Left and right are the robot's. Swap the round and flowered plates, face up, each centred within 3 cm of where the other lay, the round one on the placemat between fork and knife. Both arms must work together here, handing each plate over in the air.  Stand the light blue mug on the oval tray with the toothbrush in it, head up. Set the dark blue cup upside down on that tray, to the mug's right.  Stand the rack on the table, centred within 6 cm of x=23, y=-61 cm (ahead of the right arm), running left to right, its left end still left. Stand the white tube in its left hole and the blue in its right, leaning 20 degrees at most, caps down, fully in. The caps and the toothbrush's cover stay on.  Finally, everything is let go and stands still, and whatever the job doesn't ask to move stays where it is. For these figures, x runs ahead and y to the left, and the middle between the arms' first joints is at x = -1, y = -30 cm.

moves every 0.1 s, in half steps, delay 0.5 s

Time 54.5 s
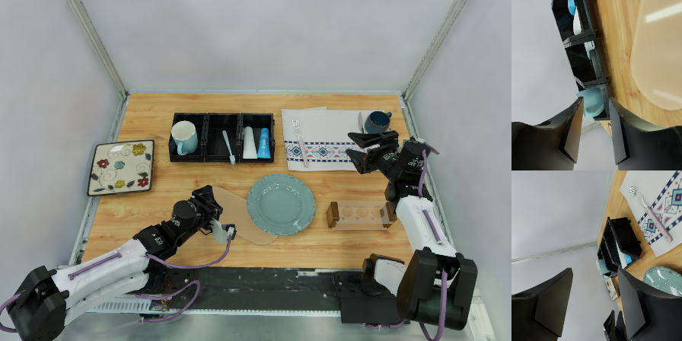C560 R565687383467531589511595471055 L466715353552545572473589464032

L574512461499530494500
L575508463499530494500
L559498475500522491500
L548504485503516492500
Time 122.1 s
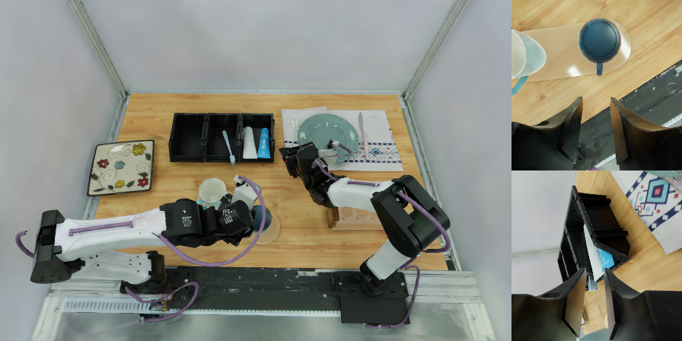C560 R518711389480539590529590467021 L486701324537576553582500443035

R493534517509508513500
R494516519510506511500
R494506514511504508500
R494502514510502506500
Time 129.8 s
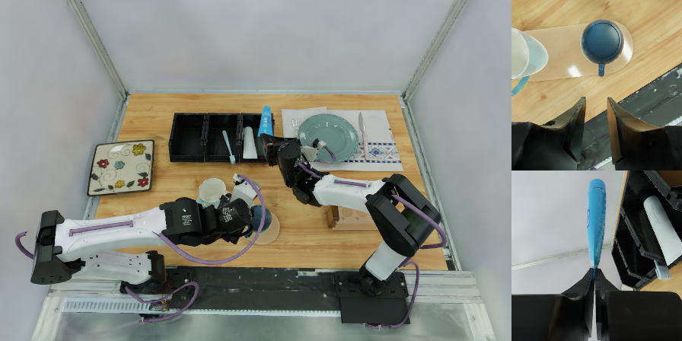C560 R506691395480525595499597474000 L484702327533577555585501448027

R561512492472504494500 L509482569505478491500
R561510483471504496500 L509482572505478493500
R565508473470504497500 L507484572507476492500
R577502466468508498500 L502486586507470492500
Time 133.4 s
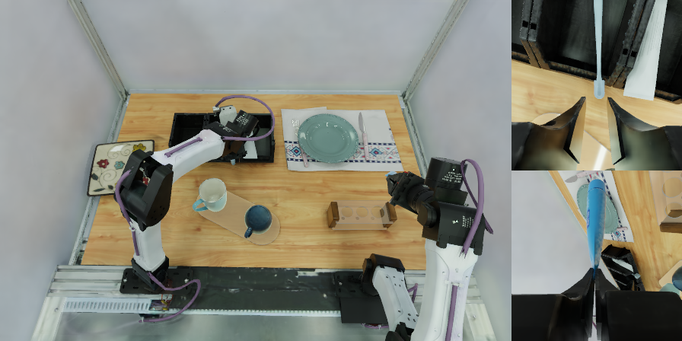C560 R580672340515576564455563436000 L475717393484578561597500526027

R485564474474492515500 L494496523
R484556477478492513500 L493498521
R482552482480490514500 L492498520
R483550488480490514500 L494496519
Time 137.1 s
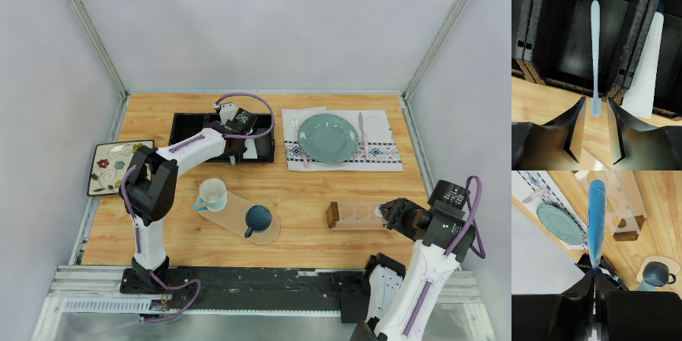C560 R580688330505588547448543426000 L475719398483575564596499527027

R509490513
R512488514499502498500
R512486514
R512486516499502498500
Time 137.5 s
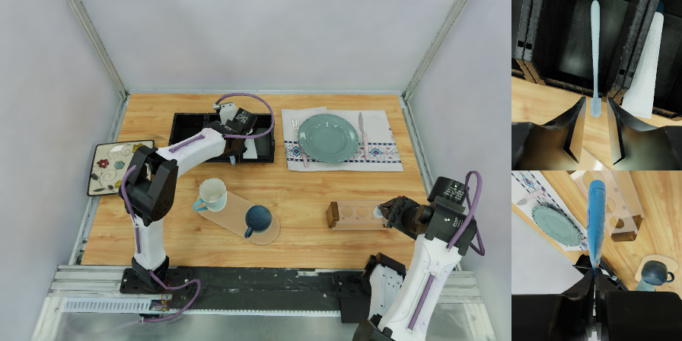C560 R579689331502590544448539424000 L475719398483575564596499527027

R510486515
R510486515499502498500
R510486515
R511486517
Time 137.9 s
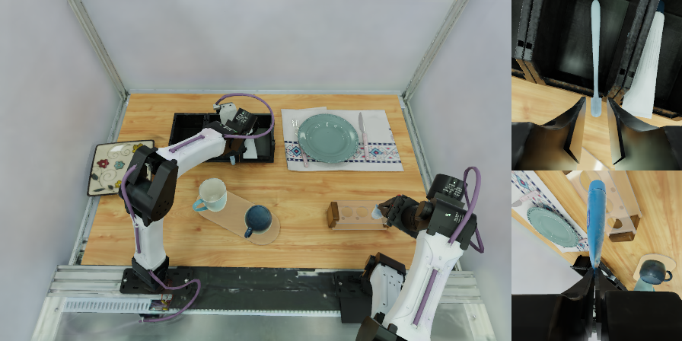C560 R579690331501591542448536423000 L475719398483575563596500527027

R510488515499502498500
R510488515
R510490515499502498500
R510490515499502498500
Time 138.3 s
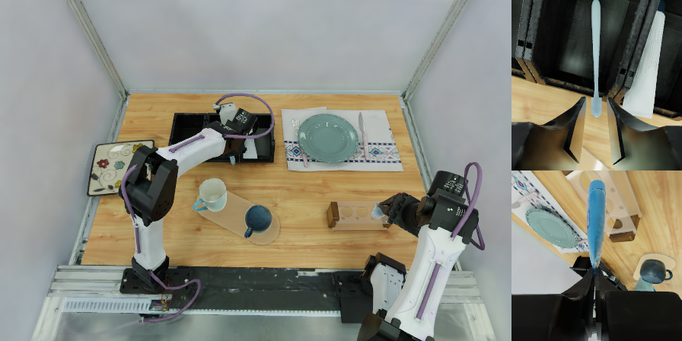C560 R580690332500592540447534422000 L475719398483575563596500527027

R510490515497502499500
R510490515
R508492516497502499500
R507492514
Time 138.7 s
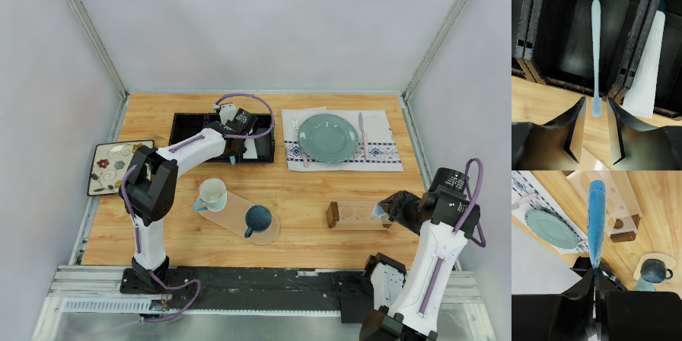C560 R580690333500592539447533422000 L475719398483575563596500527027

R507492514497500499500
R509492513
R509494513496502500500
R508494512
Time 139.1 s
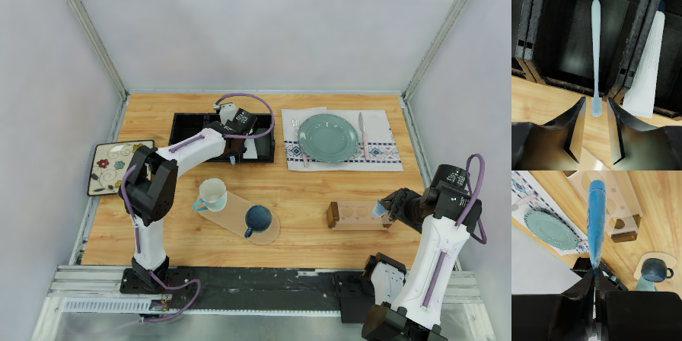C560 R581690334499593537447531421000 L475719398483575563596500527027

R506496513496502500500
R508496512
R508496512496502500500
R508496512496502500500
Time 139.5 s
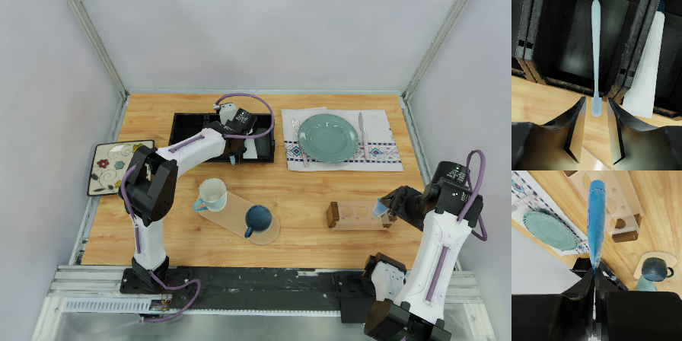C560 R581690335498593536447529421000 L475719398483575563596500527027

R508496512493502499500
R508494512
R507494510495502498500
R507492510
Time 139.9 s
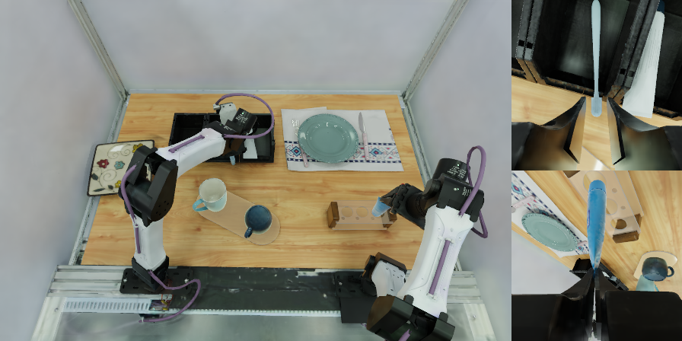C560 R582690336497594534446527420000 L475719398483575563596500527027

R507492510496502500500
R508494512
R508494512496502500500
R508494512496502500500
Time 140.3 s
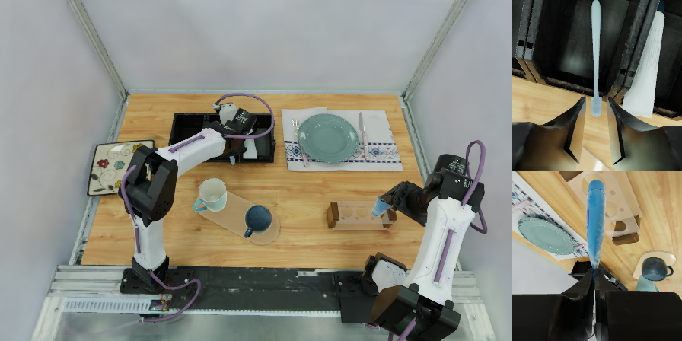C560 R583692338495595530446523419000 L475719398483575563596500527027

R508492512496502500500
R509494513494502501500
R509496513494502501500
R509498513492502502500
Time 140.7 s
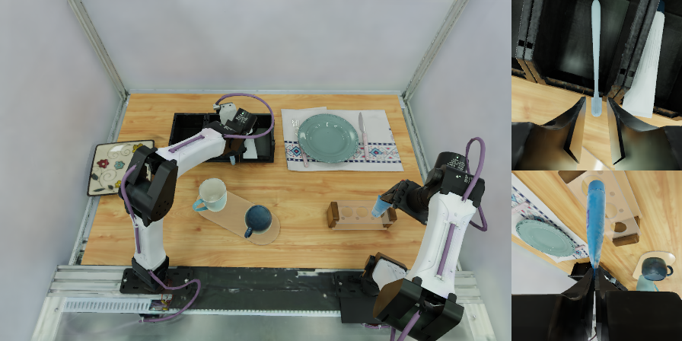C560 R583693339494596527446520418000 L475719398483575563596500527027

R508498512493502499500
R509496513493502499500
R509498513493504499500
R511498513491504500500
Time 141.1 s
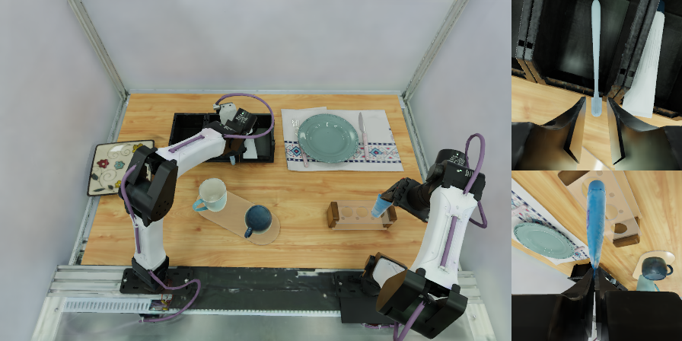C560 R584694340492597524446516418000 L475719398483575563596500527027

R511500513491504500500
R511500513491504500500
R510502511491504500500
R510502511491504500500
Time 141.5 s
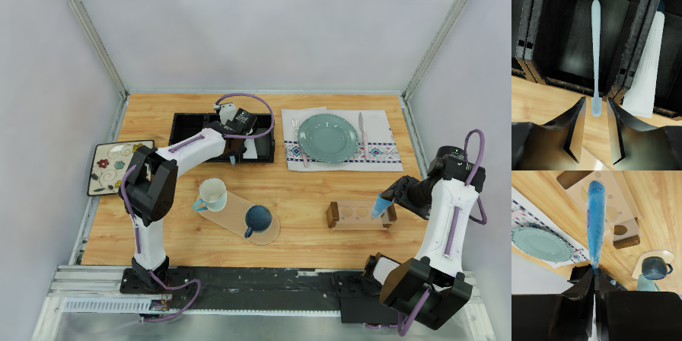C560 R585695342490597520445512417000 L475719398483575563596500527027

R510502511491504500500
R511502513491504500500
R511504513491504500500
R511504513491504500500
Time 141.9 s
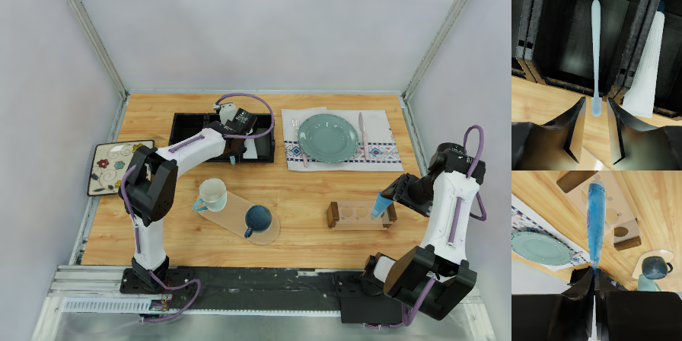C560 R586697343488598516445507417000 L475719398483575563596500527027

R512506512489504501500
R512506512489504501500
R512506512489504501500
R509502509491504500500
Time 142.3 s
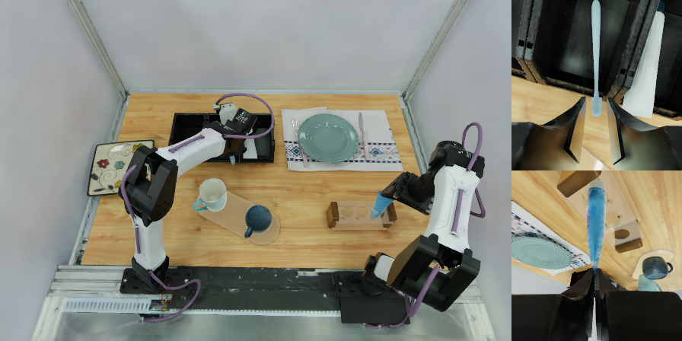C560 R587699345486598513445503417000 L475719398483575563596500527027

R509502509491504500500
R509502509491504500500
R509504509489504501500
R509506509489504501500
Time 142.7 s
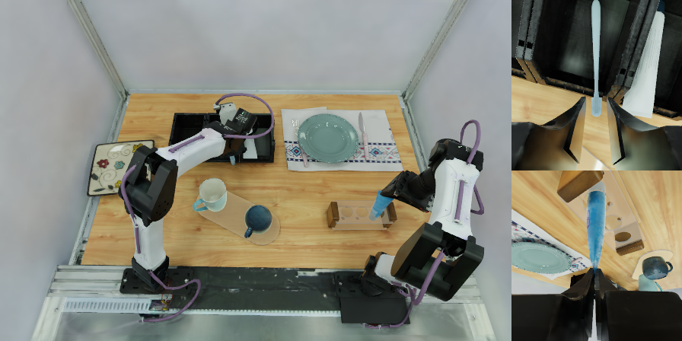C560 R587701346484598508445498417000 L475719398483575563596500527027

R508506507491506500500
R500500500500500500500
R500500500
hold
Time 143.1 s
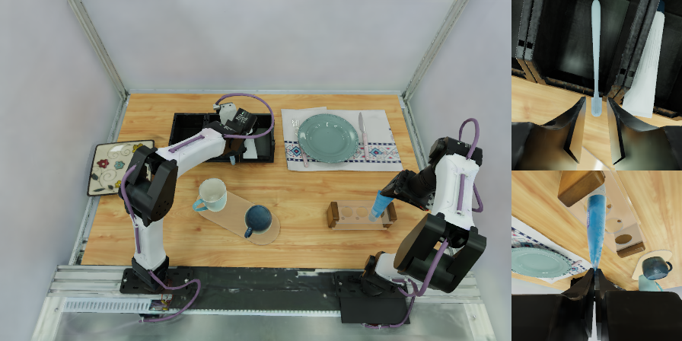C560 R588703347482598504445493417000 L475719398483575563596500527027

hold
R501500497499500498525 L497516513
R501500497497500499525 L493532526
R501502497497500499522 L488548539
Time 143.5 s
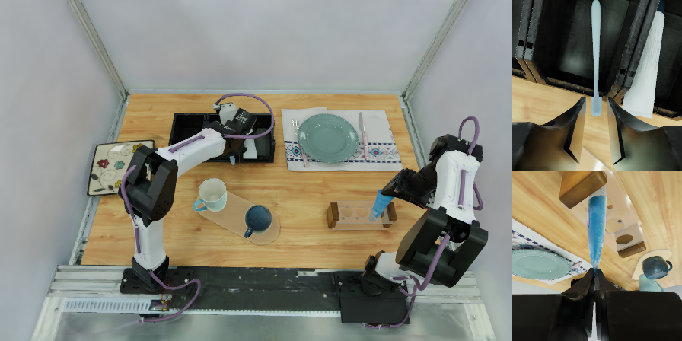C560 R588703347482598503445493417000 L475719398483575563596500527027

R499502494 L489566550498500501500
R499476494503500496500 L494578547
R499450494510500493500 L499576543
R496436504518492487500 L505556542
R494428514527484482500 L508542543
R488450526529472477500 L510528538504504498500
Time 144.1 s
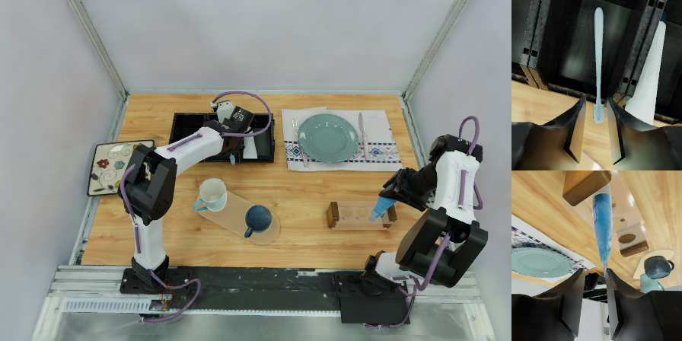C560 R589703348482598505445494417025 L472721402482575564596498529027

R482474531527464478500 L512520530
R481484543530458474500 L515512526
R485488552533456472500 L518510522505504497500
R482488554535456472500 L518510522505502497500
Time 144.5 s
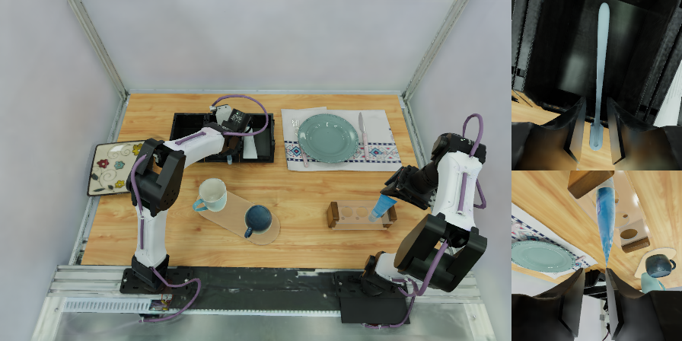C560 R589696350486598513445503416025 L470730405481577561596501529027

R478486555537458471500 L518510522505502497500
R472484561539458470500 L517510521505502497474
R468484567541460471500 L512508514504502498474
R466488579541460471500 L505504506502502499483
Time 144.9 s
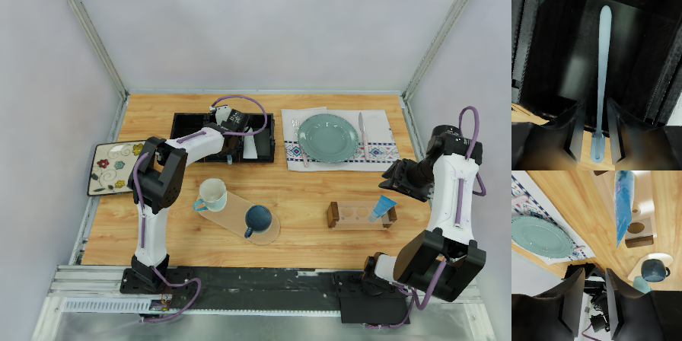C560 R585693353492597522462518409025 L469731406481577561596502529026

R464492589544462472500 L501502502500500500493
R462498599543468474500 L502484499500500500493
R463504605542474477500 L502468499500500500493
R464508607541480480500 L500454496
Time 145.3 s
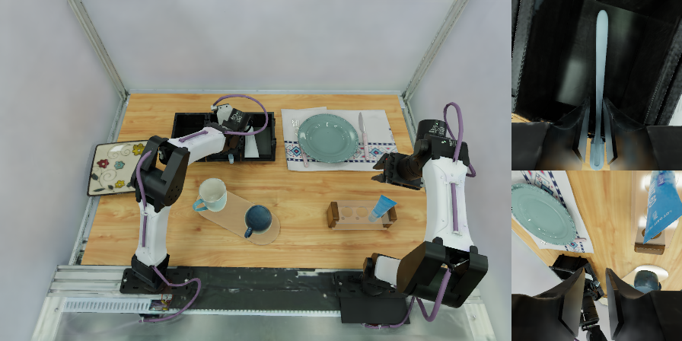C560 R580692360496593536485535408025 L471732409482575563596500528008

R459514607537484484500 L496432493
R454516605536488487500 L491416482
R448514603536490491500 L488398477495498503493
R462506586532494493500 L489406472
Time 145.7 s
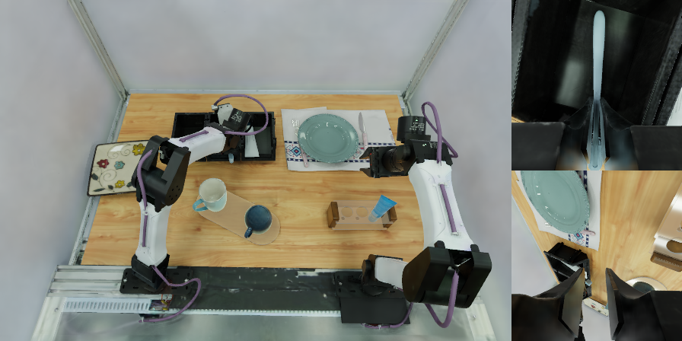C560 R572693370497586550506550414025 L471732410482575564596499527008

R454504578531496496500 L487398460
R446502576535498498500 L485398447494500501493
R430510579536496500500 L485392438492502502493
R444508568530498501500 L488404444492502502493
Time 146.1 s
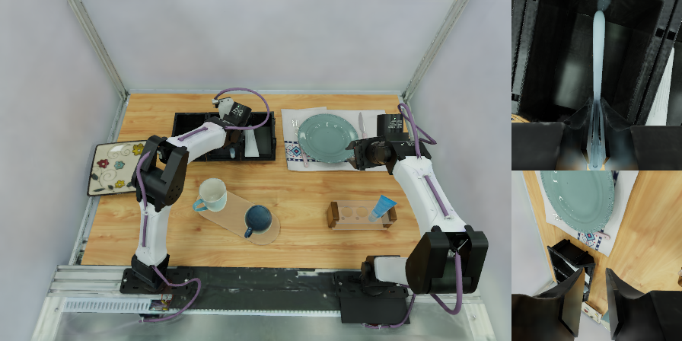C560 R565698381497580559517559421025 L472725412483575564596499527008

R442502564531500505500 L488416426489504501493
R434496561534500506500 L483432406485504501493
R418502560538498508500 L480440387480506501493
R434500551530500507500 L480450401483504502493
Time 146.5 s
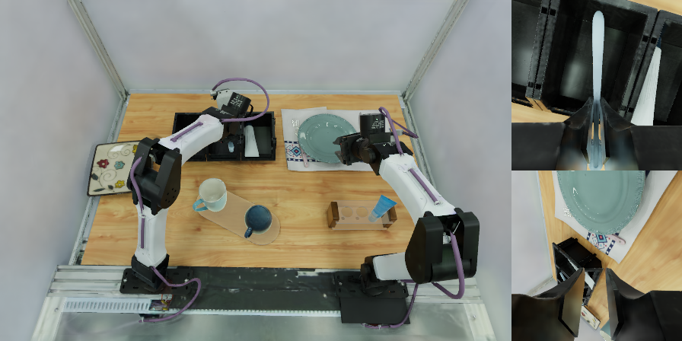C560 R557702389495574567523566428025 L472714410483575563596499527008

R433498544531500509500 L476460393480504501493
R431490541535502512500 L476470387477506503493
R413494536537498513500 L473474373473506504493
R430494530530500512500 L477474391477506503493
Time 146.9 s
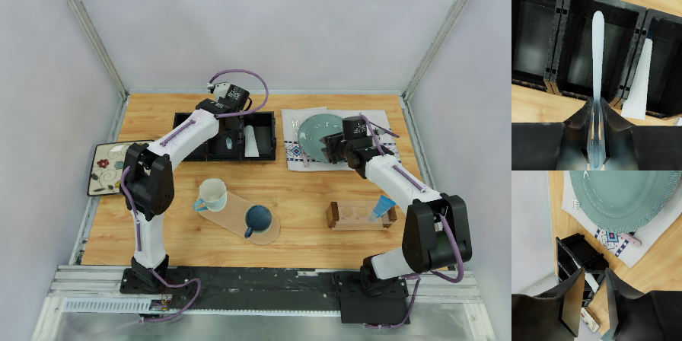C560 R547707395492568573525572436025 L472704404485577562597499525008

R430488526532500515500 L476472389479506502493
R428480522534502519500 L472476384477506503493
R415486513537500520500 L469480370472508503493
R429486510529498517500 L473484391475506503493
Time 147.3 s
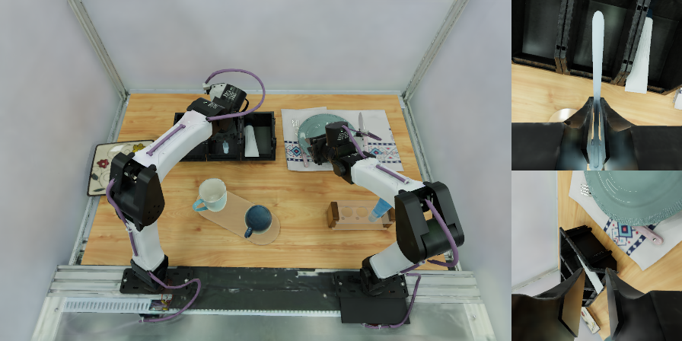C560 R536711397487560579525579444025 L471698393488580558598499521008

R432482502530500521500 L471486392475506503493
R430474499532500524500 L470494390473506504493
R421478490533500526500 L469498379470508503493
R411486473531496527500 L468496368468510503493
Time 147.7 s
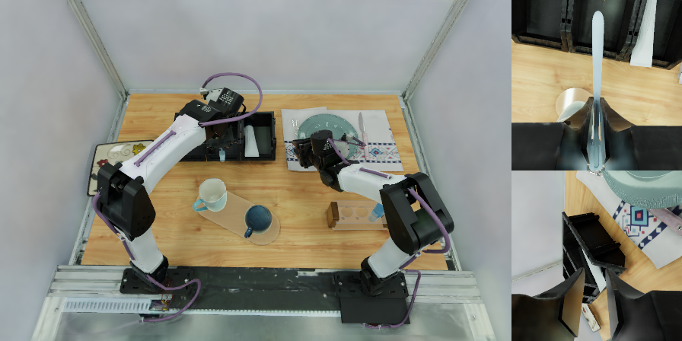C560 R526714397482552583524584452025 L470694382491584554598499517008

R416482470531496531500 L468494367468510503493
R428476471532498533500 L468498371468510503493
R437490484528500531500 L467502369466510503493
R443504497525502528500 L464506364464510504493
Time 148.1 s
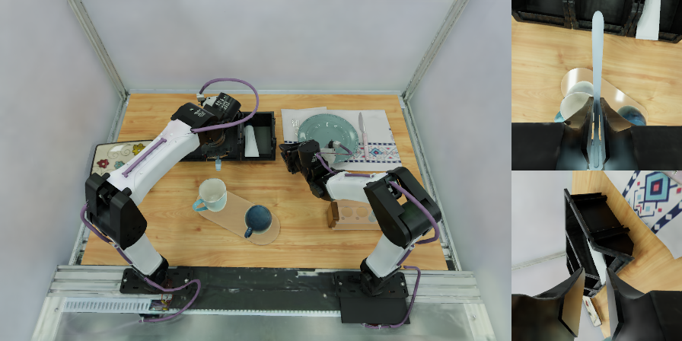C560 R515716394476544586521589460025 L469692372494588547599499513008

R452506506521504525500 L466506372465510506493
R460512513518504522500 L465508375462510505493
R461502521518504522500 L464510382461510506493
R468482525519504520500 L465524410459506507493
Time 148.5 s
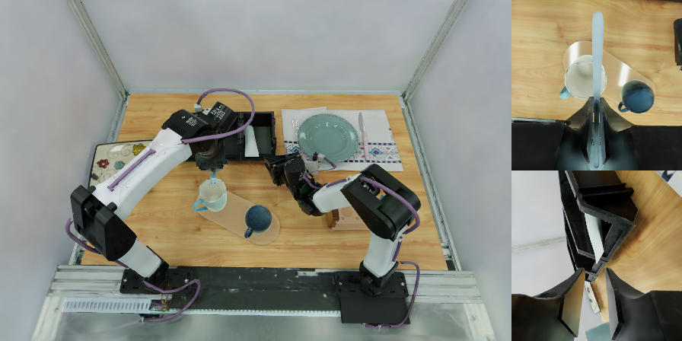C560 R504721387468535588516594468025 L468690359499592539600498507008

R473466522518504518500 L469532437459504507493
R477452516516504519500 L472538465461502508493
R478452515515504517500 L471546483460502509493
R479458512512502516500 L472550489458504510493
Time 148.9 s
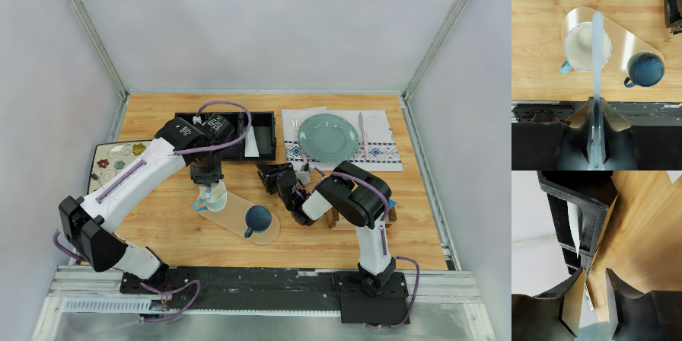C560 R500731387467533589513595470025 L466690347502596529600497502008

R481462512512502514500 L478546491459506507493
R482468509510502511500 L482538491461506506493
R489482505506502508500 L486532494463506502493
R496496502 L486524494468506503493
